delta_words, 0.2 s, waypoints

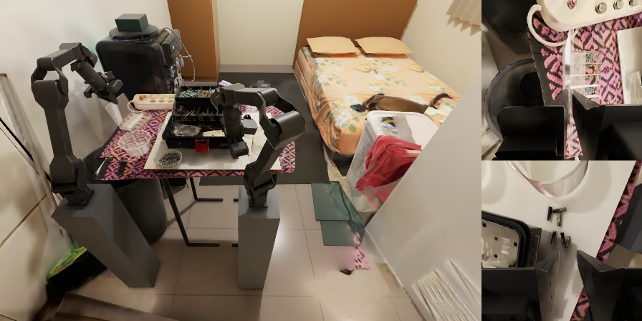R -19 574 647, 6 99 14, 26 12 -96, 21. L -572 535 917, 32 94 13, 93 -28 -24, 1. Camera 628, 0 70 71, 100 0 0

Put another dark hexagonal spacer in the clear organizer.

R right 1 down 6 tipaway 0 close 1 L right 0 tipaway 0 close 1
